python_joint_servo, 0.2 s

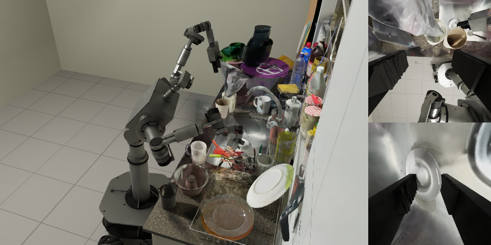R joints 58 85 -46 -67 111 21 110, 703 68 -109, 30 57 -77, -35 -69 -64, 38. L joints 55 -53 -137 -84 -134 105 -47, 523 358 293, 25 -5 -97, -16 -99 1, 72. Base. Head -2 42. Camera 556 -1677 1236, -10 82 -56, 99 12 0
right.servo_j([1.013, 1.476, -0.795, -1.163, 1.933, 0.360, 1.913])
right.gripper.move(0.038)
left.servo_j([0.966, -0.930, -2.388, -1.467, -2.337, 1.824, -0.825])
left.gripper.move(0.072)
base.move(0.000, 0.000, 0.000)
head.move(-0.036, 0.732)

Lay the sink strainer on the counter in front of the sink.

right.servo_j([0.997, 1.488, -0.789, -1.133, 1.932, 0.354, 1.908])
head.move(-0.035, 0.734)
